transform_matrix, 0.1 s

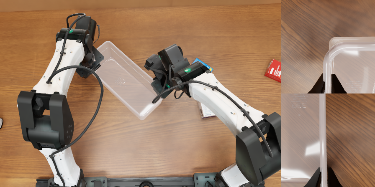R 341 -36 114, 25 35 -90, 68 -72 -9, 8. L 409 202 106, 10 4 -99, 68 -73 4, 8. Camera 30 31 907, 33 -1 -94, -3 -100 0
right matrix: 0.685 0.683 0.252 0.341 0.595 -0.725 0.348 -0.036 0.420 -0.089 -0.903 0.114; gripper: 0.008
left matrix: 0.723 0.683 0.102 0.409 0.684 -0.729 0.035 0.202 0.098 0.044 -0.994 0.106; gripper: 0.008

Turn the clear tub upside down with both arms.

right matrix: 0.492 0.850 0.190 0.368 0.741 -0.523 0.421 -0.046 0.457 -0.066 -0.887 0.124; gripper: 0.003
left matrix: 0.523 0.848 0.082 0.374 0.849 -0.527 0.033 0.202 0.071 0.052 -0.996 0.120; gripper: 0.002
